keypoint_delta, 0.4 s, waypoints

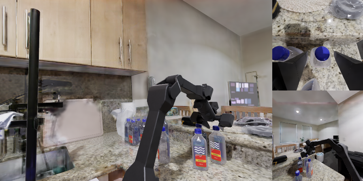R 394 173 674, 54 74 39, 59 -1 -81, 60. Camera 344, 0 -5 100, 100 4 0

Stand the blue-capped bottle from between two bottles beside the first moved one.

R445451468504498497498499504
